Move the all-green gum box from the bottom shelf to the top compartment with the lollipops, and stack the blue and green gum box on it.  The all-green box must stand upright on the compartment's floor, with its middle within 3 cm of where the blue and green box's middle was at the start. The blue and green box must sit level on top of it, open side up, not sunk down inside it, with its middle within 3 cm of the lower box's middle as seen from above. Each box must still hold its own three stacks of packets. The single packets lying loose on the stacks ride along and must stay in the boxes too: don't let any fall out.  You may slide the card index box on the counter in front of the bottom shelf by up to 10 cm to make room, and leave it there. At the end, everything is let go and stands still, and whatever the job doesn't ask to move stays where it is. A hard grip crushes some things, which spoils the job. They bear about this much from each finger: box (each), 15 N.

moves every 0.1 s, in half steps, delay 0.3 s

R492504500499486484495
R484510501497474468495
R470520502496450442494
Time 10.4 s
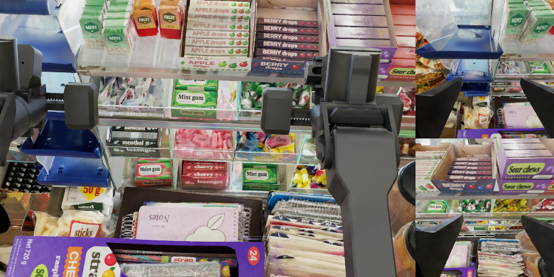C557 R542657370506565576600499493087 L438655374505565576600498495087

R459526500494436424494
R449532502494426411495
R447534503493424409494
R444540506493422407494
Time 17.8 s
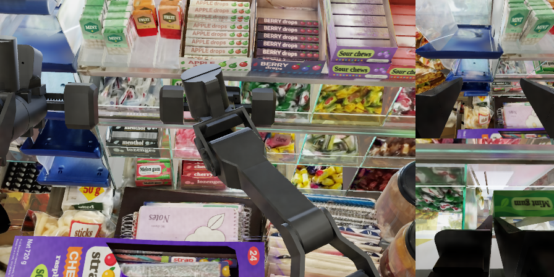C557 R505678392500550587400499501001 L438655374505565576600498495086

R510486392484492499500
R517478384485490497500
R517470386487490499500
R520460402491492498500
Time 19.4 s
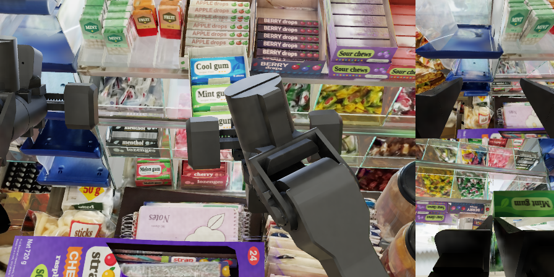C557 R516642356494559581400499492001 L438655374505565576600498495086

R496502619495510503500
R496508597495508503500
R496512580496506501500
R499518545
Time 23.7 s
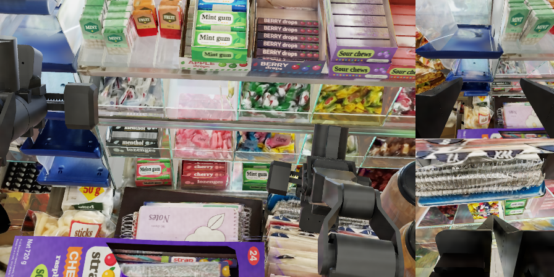C557 R554731374509587549402499520000 L438655374505565576600498495086

hold
R501516494491500498500
R500530490483500497500
R498544490485498499500
R498552492492500500500
R500546490
R500534490
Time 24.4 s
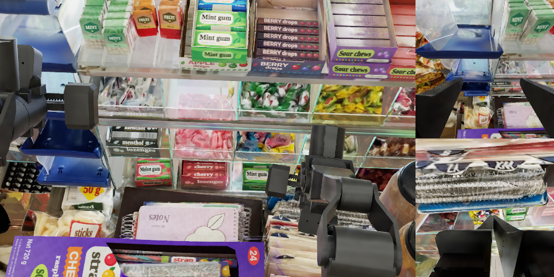C557 R553736372509590542402501519000 L438655374505565576600498495086

R499522474495502503500
R498514460493504506500
R496510450489504506500
R496514442483504508500
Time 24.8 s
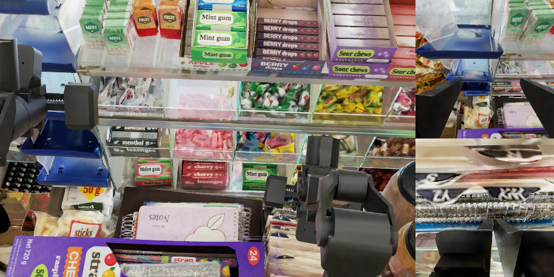C557 R553743370509591540402502519000 L438655374505565576600498495086

R498512443479504506500
R497510446479504506500
R497508458484502503500
R497508466490502502500
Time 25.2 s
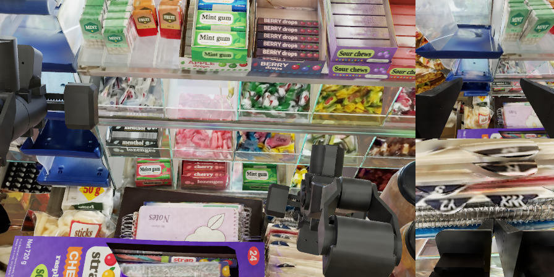C557 R553743363506594535402498522000 L438655374505565576600498495086

R498506472494500501500
R499506474
R499506476
R497506476
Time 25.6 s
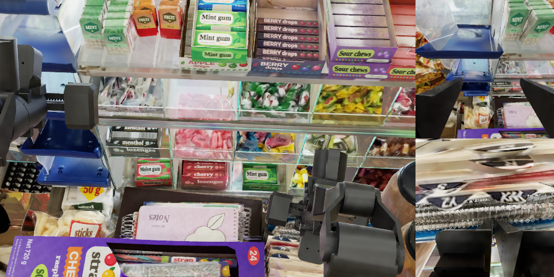C557 R553743357505595529403498523000 L438655374505565576600498495086

R497502505500500500500
R495496536504498499500
R484488550510492498500
R476476560517488494500
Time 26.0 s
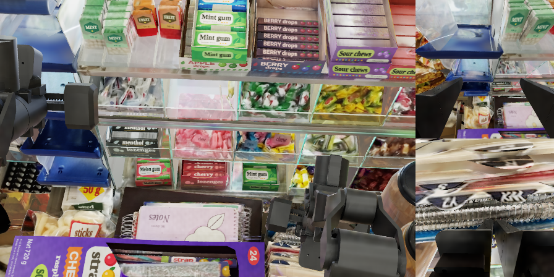C557 R553744355505596529403498523000 L438655374505565576600498495086

R467472566523486495500
R463472567525484495500
R469482558520488498500
R478490552514492497500
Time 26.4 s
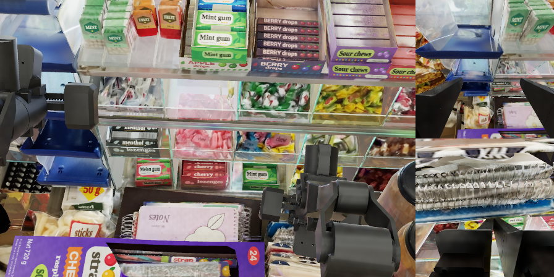C557 R548741365505593537401499516000 L438655374505565576600498495086

R490494529508496498500
R498498509
hold
hold
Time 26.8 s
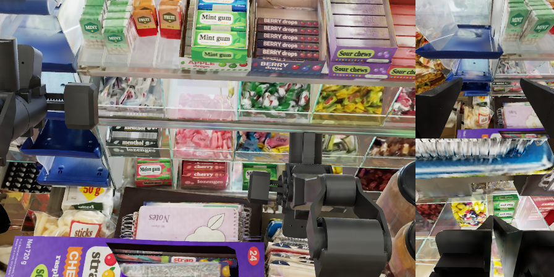C557 R544738374504588547400499510000 L438655374505565576600498495086

hold
hold
R494500520506498501514
R487498537514496499509
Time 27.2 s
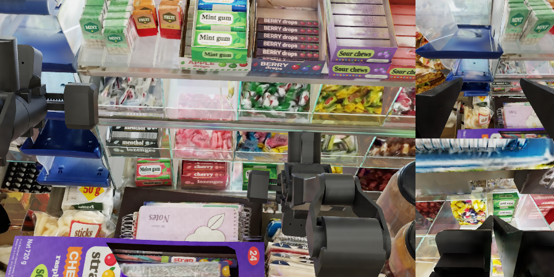C557 R544738375504588548400499510000 L438655374505565576600498495086

R486502550522494497500
R486508552524494497500
R489518545522496497505
R492522540522498497500
R494532530518498500500
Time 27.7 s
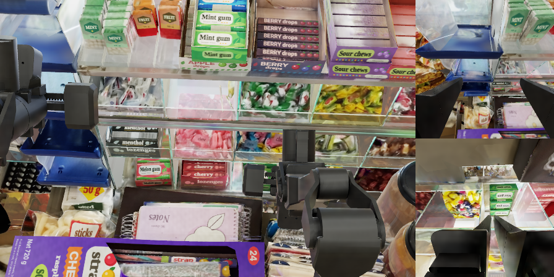C557 R541738382503582557400499507006 L438655374505565576600498495086

R499538525516500501500
R501548516510502500500
R504552511506502499500
R504550511498504500500
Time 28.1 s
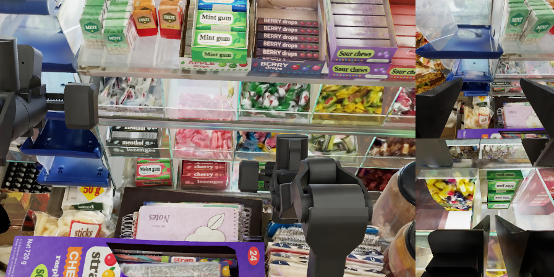C557 R540745390503573569400499505008 L438655374505565576600498495086

R506548511492508500500
R506546511487514499500
R507542513487516497500
R507536515489518498500
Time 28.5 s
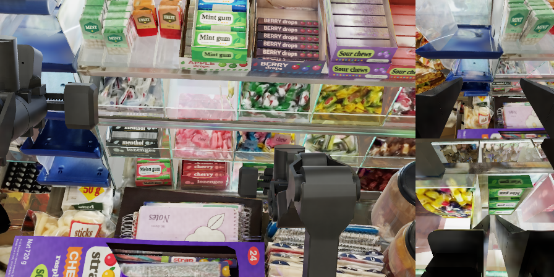C557 R541755392505573568400500507008 L438655374505565576600498495086

R507534513491518498500
R506522507494512499500
R502506502
hold
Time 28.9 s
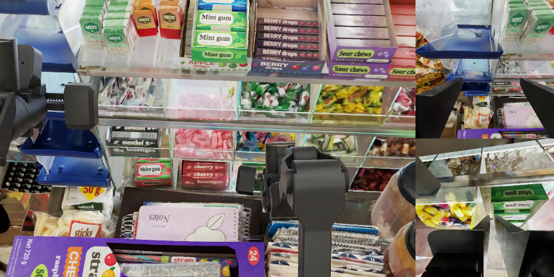C557 R542763395514578561402502519008 L438655374505565576600498495086

hold
hold
hold
R498504502
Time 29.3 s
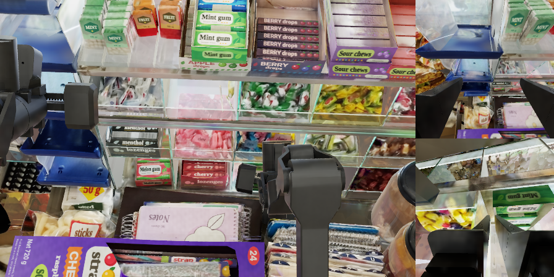C557 R542764395516579560402503521008 L438655374505565576600498495086

R498510502500500502500
R498514502
R496514503501500504500
R500514502499502504500
R500514502
R500510498495502503500
R499506494493500504500
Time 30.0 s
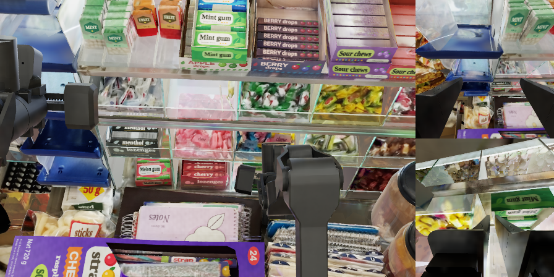C557 R542766395514579560402502521008 L438655374505565576600498495086

R498502492491500504500
R500500490491498504500
R498500490491498504500
R498502490491498504500
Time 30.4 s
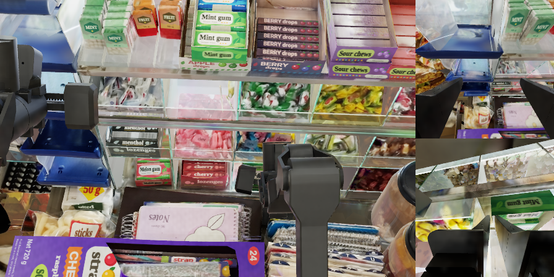C557 R542768395513581557402500522008 L438655374505565576600498495086

R498502490489498504500
R500502488489496504500
R498504490492496502500
R501504494494498501500
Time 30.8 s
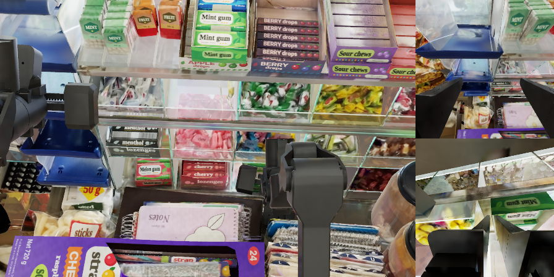C557 R542768393510585552402498521008 L438655374505565576600498495086

R500504500500500500500
R501506504506500499500
R501506506510502498500
R501506506508502498500
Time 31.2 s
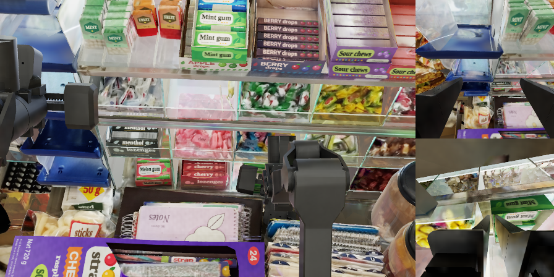C557 R541767393508587549402498519008 L438655374505565576600498495086

R501506506508502498500
R501506506508502498500
R500506502
R500506498
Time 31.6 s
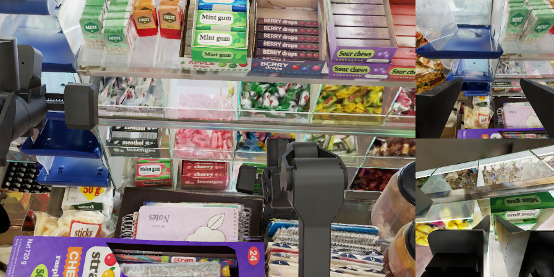C557 R542768394509584554402498520008 L438655374505565576600498495086

R500506498500500500495
R499506496500500500495
R501504496
R501504496
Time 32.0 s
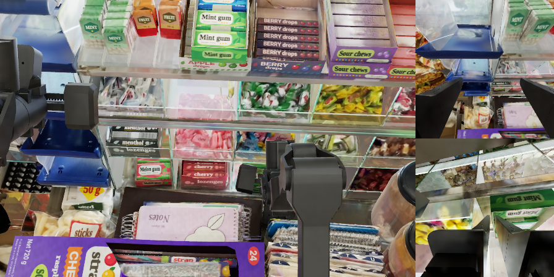C557 R542768395510582557402497520003 L438655374505565576600498495086

R501504496
hold
R499504496
hold
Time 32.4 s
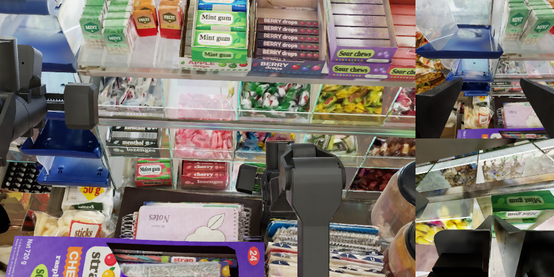C557 R542768395510581557402498520001 L438655374505565576600498495086

hold
R499502496
R499502496
R499502496
R499502496
R501504496
R500504498
R503490493498500498500
R502476489
R504472491501496494500
R504474497505494493500
R502476500507492492500
R501474504509490494500
